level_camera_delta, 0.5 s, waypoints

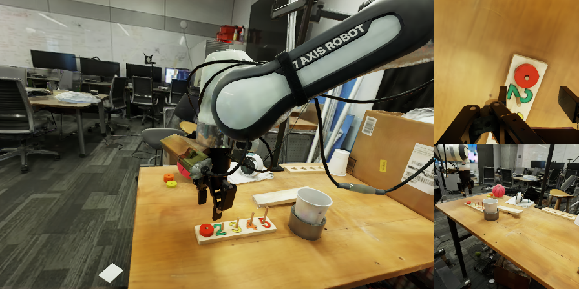R 13 305 428, 0 100 1, -57 -1 82, 57. Camera 387, 3 32 95, 99 -11 0

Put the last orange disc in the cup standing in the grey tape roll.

R499555500499500500501
